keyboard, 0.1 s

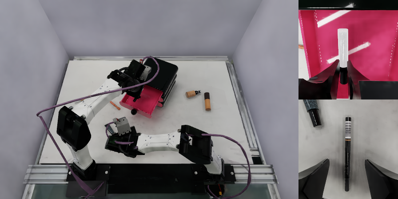R -118 920 296, -23 76 61, 93 -1 37, 58. L -63 783 497, 22 87 45, 90 0 -45, 14. Camera 965, 0 86 51, 100 0 0

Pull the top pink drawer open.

L> f2 x14
